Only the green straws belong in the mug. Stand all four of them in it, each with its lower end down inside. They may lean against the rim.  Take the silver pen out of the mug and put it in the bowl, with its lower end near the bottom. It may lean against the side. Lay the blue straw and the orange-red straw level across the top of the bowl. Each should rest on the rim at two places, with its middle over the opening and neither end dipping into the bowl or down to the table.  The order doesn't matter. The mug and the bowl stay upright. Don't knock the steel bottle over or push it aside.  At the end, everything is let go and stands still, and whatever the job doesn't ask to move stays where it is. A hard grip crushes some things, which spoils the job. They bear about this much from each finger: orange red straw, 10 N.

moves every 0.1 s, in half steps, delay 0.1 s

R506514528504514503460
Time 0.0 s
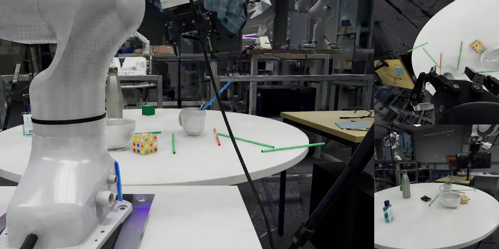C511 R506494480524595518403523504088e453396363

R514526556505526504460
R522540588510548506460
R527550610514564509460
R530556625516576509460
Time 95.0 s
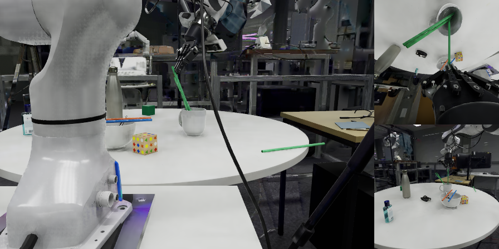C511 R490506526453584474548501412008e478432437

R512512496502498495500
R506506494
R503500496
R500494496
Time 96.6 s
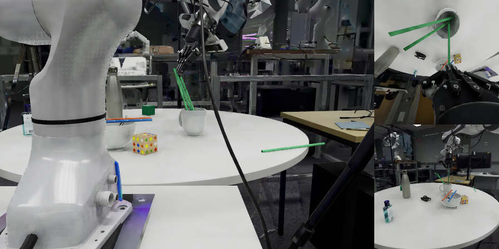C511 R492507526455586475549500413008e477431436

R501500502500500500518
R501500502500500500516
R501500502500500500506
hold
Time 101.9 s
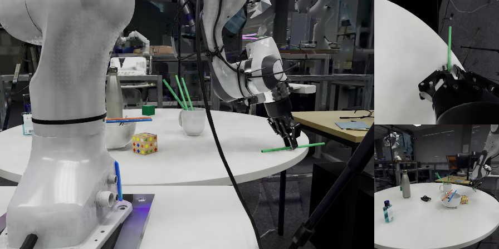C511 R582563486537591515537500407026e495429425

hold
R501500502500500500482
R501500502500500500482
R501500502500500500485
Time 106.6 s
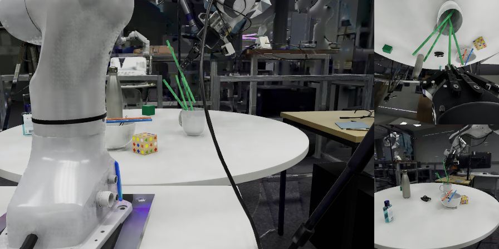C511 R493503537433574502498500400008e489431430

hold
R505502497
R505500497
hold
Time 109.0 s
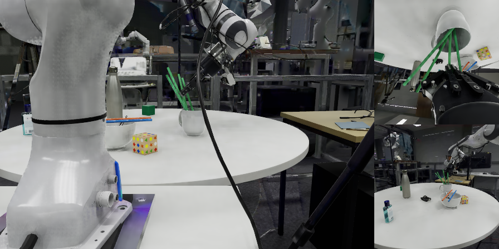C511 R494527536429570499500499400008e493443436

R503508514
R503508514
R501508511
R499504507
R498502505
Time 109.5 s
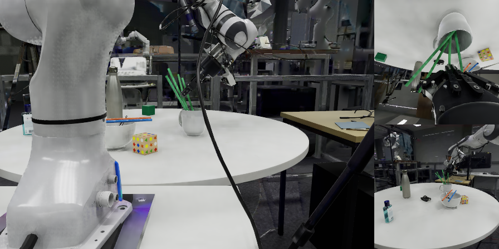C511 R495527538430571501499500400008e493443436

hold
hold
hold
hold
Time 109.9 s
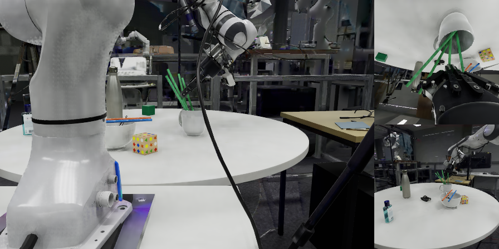C511 R495528538430571501499501400008e492443436

hold
hold
R502498499498500501518
R502498499498500501518
R501498497498500501515
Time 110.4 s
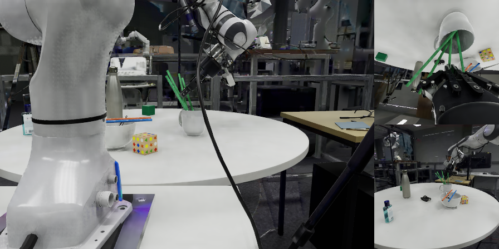C511 R494528539430571501499501400015e493443436

R501498497498500501506
R500498496
R500498496
R498498496
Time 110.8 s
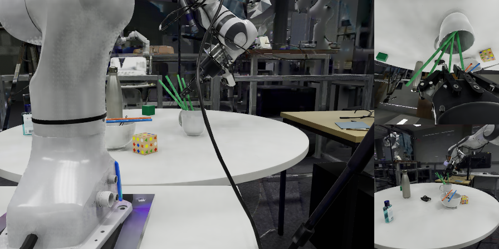C511 R495528539429571502499501400026e493444436

R498498496
R498498496
R500500496
R500500496
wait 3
R511476499
R520450499
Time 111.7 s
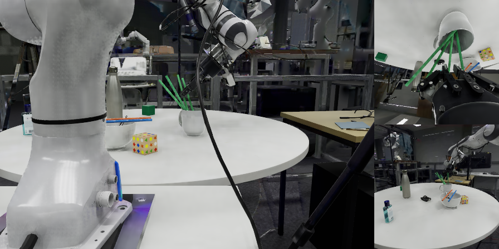C511 R494527538429570501499500400026e493444436

R531412499
R538384498
R533378498
R526382498
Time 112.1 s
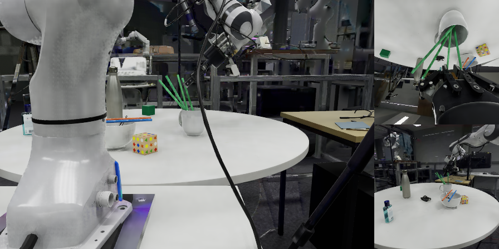C511 R499513538428570501498500400026e494443435

R515404499
R507426501
R503458501
R500480500
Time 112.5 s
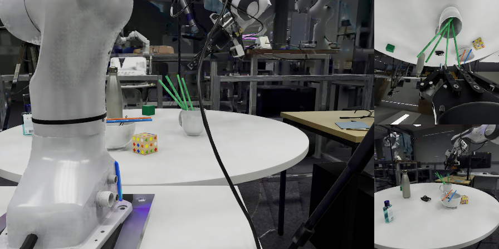C511 R501500538429570501498500400026e494442434

hold
hold
R498504501
R498504501
hold
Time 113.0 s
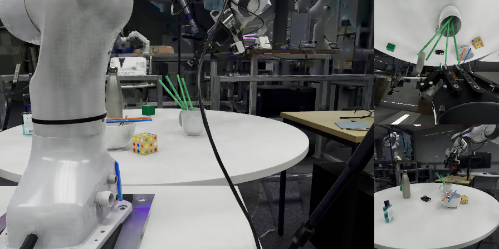C511 R502499538429570501499500400026e494442434

hold
hold
hold
hold
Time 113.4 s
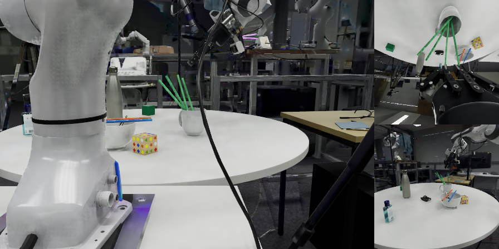C511 R501499538429571501499500400026e494442434

hold
hold
hold
hold
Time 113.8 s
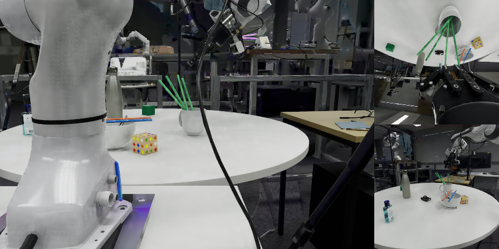C511 R501499538429571501499500400026e494442434

hold
hold
hold
hold
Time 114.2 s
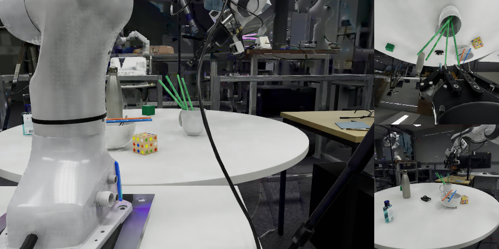C511 R501499538429571501499500400026e494442434

hold
hold
hold
hold
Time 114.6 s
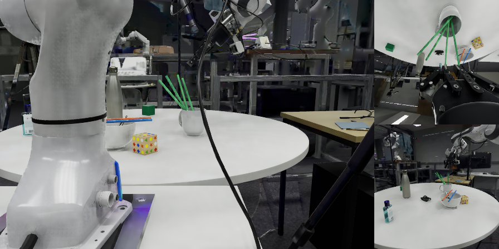C511 R501499538429571501499500400026e494442434

done
